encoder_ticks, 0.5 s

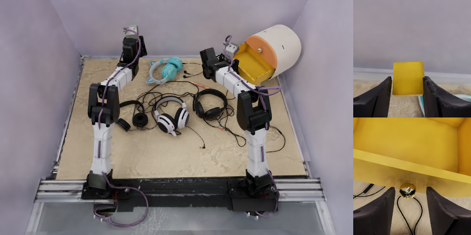R joints 20 128 106 -30 67 34, 527 -268 149, 53 -78 -32, -75 -61 25, 42. L joints -10 139 112 17 -9 -9, 693 200 159, 98 -2 -18, 0 -99 13, 39. Camera -161 15 954, 48 0 -88, -1 -100 0
2277,3499,3250,1709,2808,2440,42,1930,3630,3325,2246,1942,1949,39

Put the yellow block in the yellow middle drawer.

2316,3453,3226,1641,2781,2495,42,1888,3570,3271,2315,2052,1926,0
